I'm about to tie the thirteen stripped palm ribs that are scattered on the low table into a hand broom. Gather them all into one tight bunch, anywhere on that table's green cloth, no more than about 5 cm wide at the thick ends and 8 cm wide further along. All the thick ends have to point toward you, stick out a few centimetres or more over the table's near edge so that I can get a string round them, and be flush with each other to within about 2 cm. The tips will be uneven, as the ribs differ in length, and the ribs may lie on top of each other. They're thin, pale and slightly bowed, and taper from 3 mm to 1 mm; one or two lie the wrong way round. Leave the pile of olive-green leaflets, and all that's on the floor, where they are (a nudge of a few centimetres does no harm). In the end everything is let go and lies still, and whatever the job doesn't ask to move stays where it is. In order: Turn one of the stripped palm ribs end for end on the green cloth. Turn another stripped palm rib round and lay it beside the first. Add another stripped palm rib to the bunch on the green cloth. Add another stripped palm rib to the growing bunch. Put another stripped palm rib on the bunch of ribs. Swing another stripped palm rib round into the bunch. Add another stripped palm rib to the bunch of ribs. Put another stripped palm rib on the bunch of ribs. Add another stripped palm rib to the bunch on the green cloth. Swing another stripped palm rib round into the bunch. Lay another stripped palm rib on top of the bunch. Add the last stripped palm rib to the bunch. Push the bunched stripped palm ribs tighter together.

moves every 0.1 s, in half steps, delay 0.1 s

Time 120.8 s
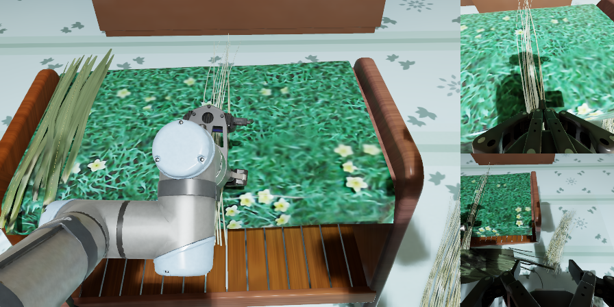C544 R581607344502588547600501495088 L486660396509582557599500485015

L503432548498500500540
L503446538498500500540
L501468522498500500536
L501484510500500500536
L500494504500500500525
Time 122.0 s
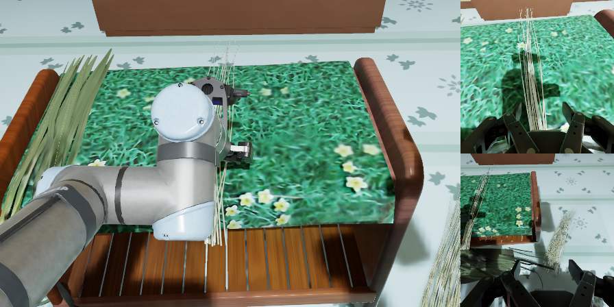C544 R581607344502588547600501495088 L487652402508582557599500485078

L500490530
L500480564504498500500
L501468610
L502462652508496499500
L503456692508496499500
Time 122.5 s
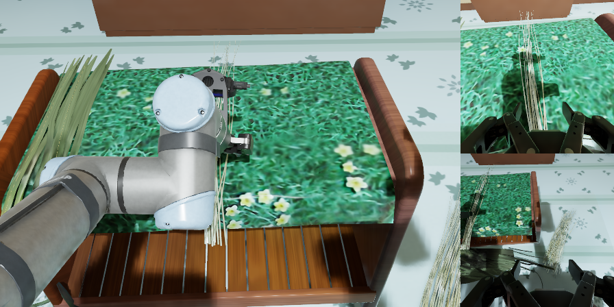C544 R581607344502588547600501495088 L487649411508581558599500485078

L503456724510494499500
L502462748512494499500
L501470764512492499500
L500482706510494499500
L500492710510494497500
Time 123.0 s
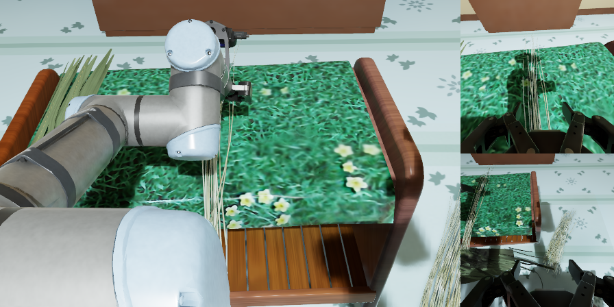C544 R581607344502588547600501495088 L487644445507578563599501488078

L500502712510494497500
L499514725512494497500
L499524729512494499500
L498536719512494499500
L497544701512494499500
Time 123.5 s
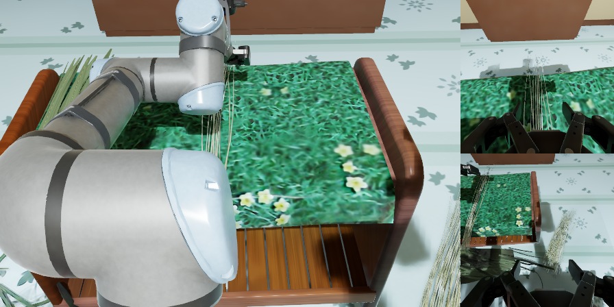C544 R581607344502588547600501495088 L487645477506574567600500491078

L496548675512494499500
L496546645510494499500
L496542615508496499500
L497534580506496500500
L497522552
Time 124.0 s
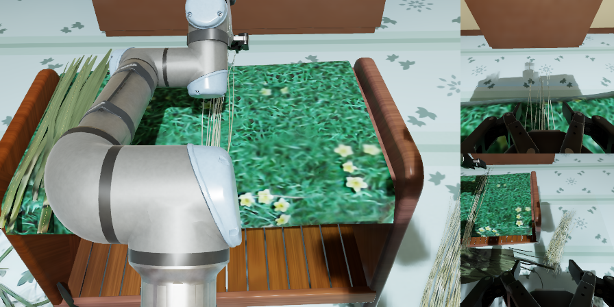C544 R581607344502588547600501495088 L487651500504570571600500494078

L498514530
L499508516
L501504508
L500504504
hold
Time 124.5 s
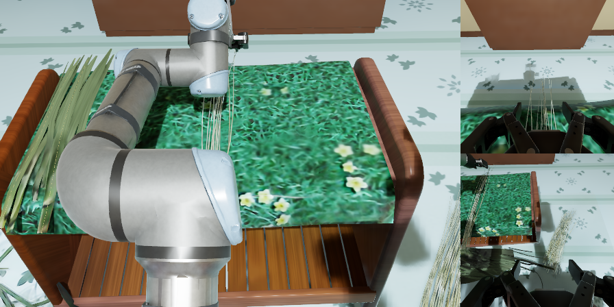C544 R581607344502588547600501495088 L487653504504569572600500495078

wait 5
L502502500
L500504502
L500504504
L500506504
L500508506
L500506506
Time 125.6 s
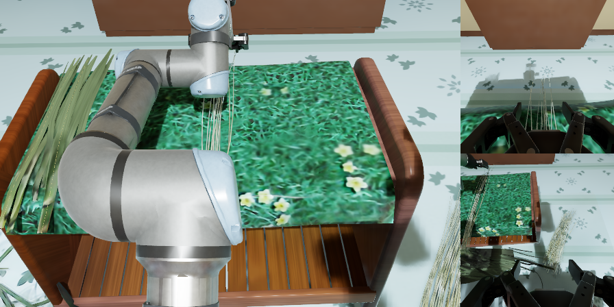C544 R581607344502588547600501495088 L487654505504570572600500495078

L500506506
L500506506502500498500
L500506506
L500506506
L500506506
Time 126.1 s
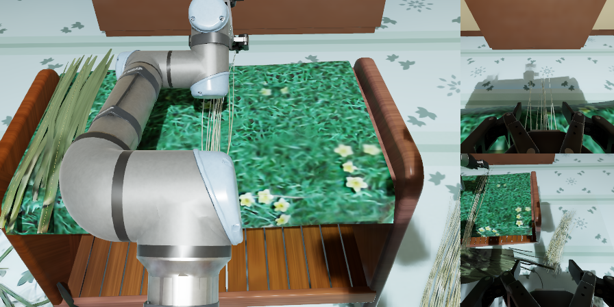C544 R581607344502588547600501495088 L487655505504569572600500495078

L498508506
L499506508
L499506508
L499506508
L499506508502500500500
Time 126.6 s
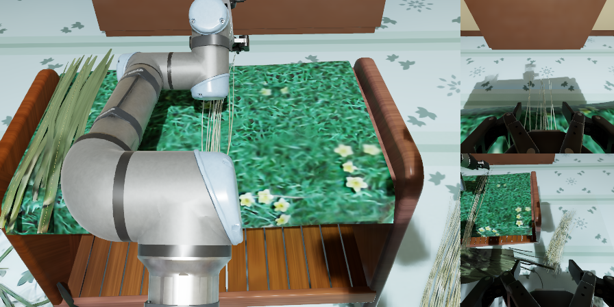C544 R581607344502588547600501495088 L487656506504569572600500495078

L498506506
L498506506
L498506506
L498506506
L499506508
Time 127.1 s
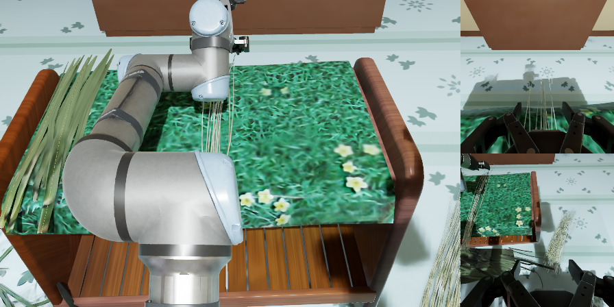C544 R581607344502588547600501495088 L487657507504569573600500495078

L499504508
L499504508
L498506506502500500500
L498506506
L500506506
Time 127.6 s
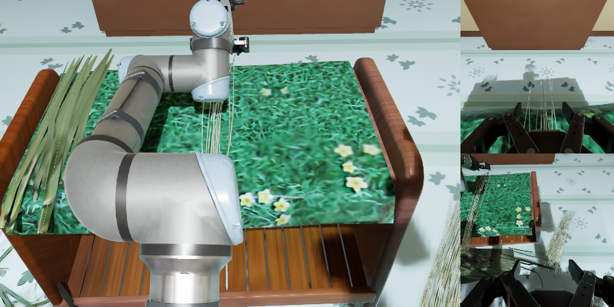C544 R581607344502588547600501495088 L487658508504568573600500495078

L500506506
L501506508
L501506508
L501506508502500500500
L500506506
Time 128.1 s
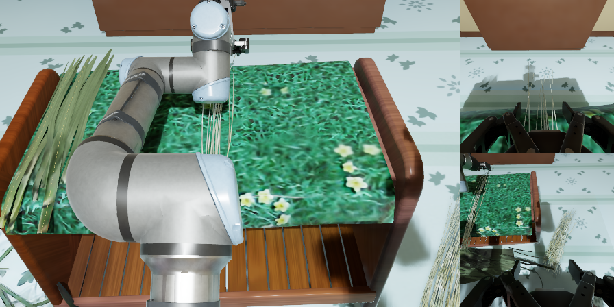C544 R581607344502588547600501495088 L487659508504568573600500495078

L500506506
L500504506
L500504506
L500504506
L498504506
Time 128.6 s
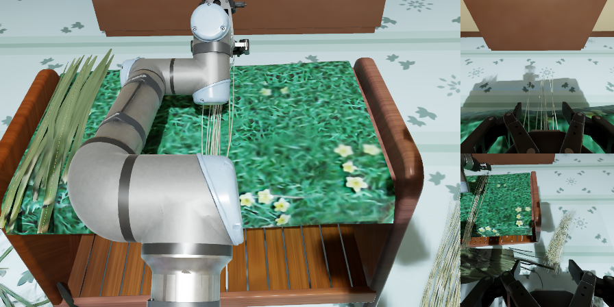C544 R581607344502588547600501495088 L488660509504568573600500494078

L498506504
L498506504
L498506504
L498506504
L498506504
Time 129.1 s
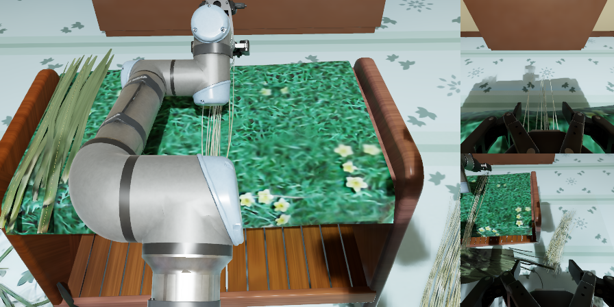C544 R581607344502588547600501495088 L488661509504568573600500494078

L498506504
L498506504
L498506504
L498508504
L498508504
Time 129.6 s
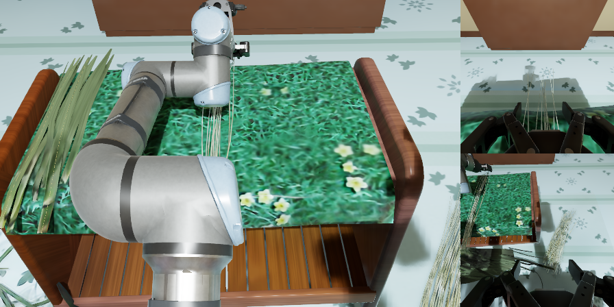C544 R581607344502588547600501495088 L488662510504568573600500494078

L500508504
L500508504
L498506504
L498506504
L498506504
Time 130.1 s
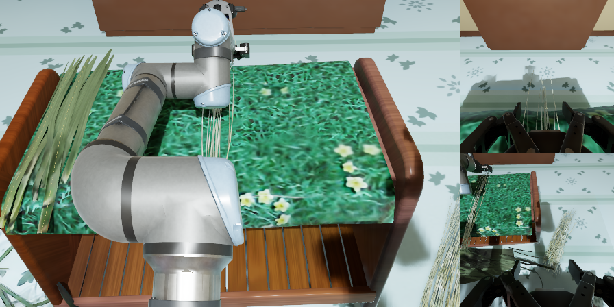C544 R581607344502588547600501495088 L488663510504568573600500494078

L498506504
L498506504
L498506506
L498508506
L498508504
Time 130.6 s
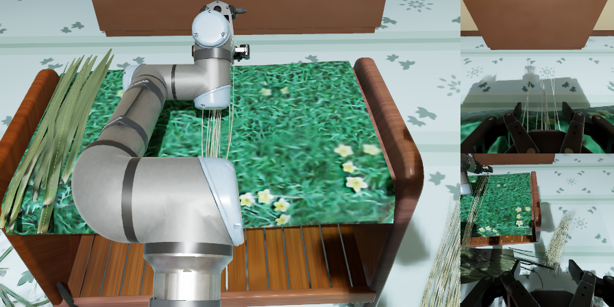C544 R581607344502588547600501495088 L488664511504568573600500494078

L498508504
L498508504
L500506504
L500504504
L498502504
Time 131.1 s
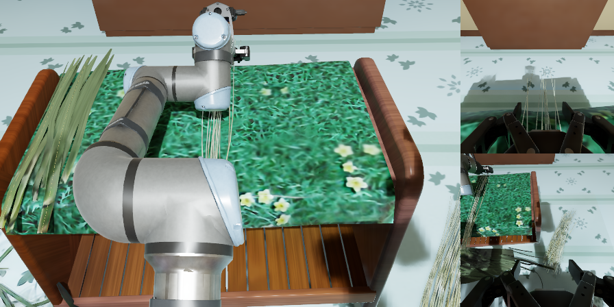C544 R581607344502588547600501495088 L488665511504568573600500494078

hold
hold
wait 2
L500500500502502500460
L500500500502502500460
L500500500502500500460
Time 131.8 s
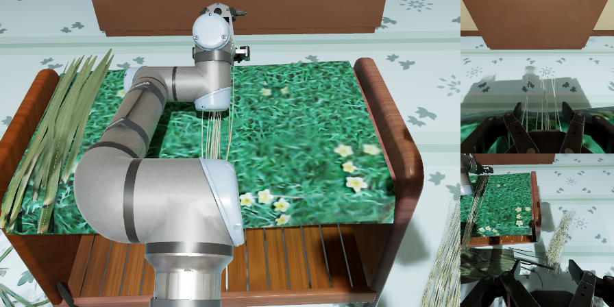C544 R581607344502588547600501495088 L488665511505567574600500494071

hold
L500500498500500500462
L500498498500500500477
L500498498500500500488
L500496500500500500488
